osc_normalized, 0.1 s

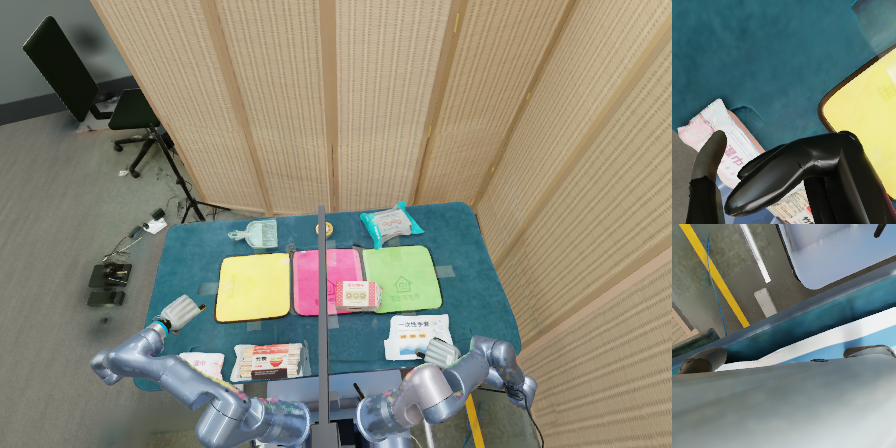R 201 -363 18, 16 -3 -99, 39 92 3, 104, tips -13 66 140, -17 158 142, -28 81 97, -43 83 85, -57 80 72. L 354 481 137, 2 2 -100, 77 -63 0, 100, tips 14 65 141, 19 154 143, 37 80 103, 46 81 82, 59 86 68. Camera -122 -18 1328, 57 -2 -82, -7 -100 -2

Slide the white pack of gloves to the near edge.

[-0.003, 0.047, 0.000, 0.007, 0.012, 0.023, -1.00, 0.000, 0.000, 0.000, 0.000, 0.000, 0.000, 0.000, 0.000, 0.000, 0.000, 0.000, 0.000, 0.000, 0.000, 0.000, 0.000, 0.000, 0.000, 0.000, 0.000, 0.000, -1.00, 0.000, 0.000, 0.000, 0.000, 0.000, 0.000, 0.000, 0.000, 0.000, 0.000, 0.000, 0.000, 0.000, 0.000, 0.000]
